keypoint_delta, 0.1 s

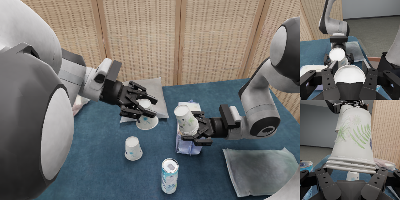R 99 597 518, -99 -8 -6, -5 -10 99, 68. L -9 458 486, 90 42 -9, -10 1 -99, 49. Camera 771, -2 66 75, 100 3 0

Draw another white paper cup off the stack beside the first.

R500500500500499505500500496 L498570494479517476497515472
